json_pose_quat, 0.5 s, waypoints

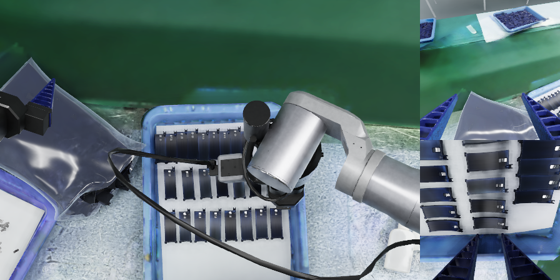R 359 -89 30, 0 1 -100, 100 7 0, 37. L 445 309 265, 80 -24 -55, -28 -96 1, 103. Camera 134 24 1156, 25 1 -97, 5 -100 0
{"right": {"position": [0.359, -0.089, 0.030], "rotation": [0.002, -0.681, -0.733, -0.002], "gripper": 0.037}, "left": {"position": [0.445, 0.309, 0.265], "rotation": [0.072, 0.872, -0.123, 0.468], "gripper": 0.103}}

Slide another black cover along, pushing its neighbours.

{"right": {"position": [0.357, -0.071, 0.022], "rotation": [0.002, -0.680, -0.733, 0.000]}}
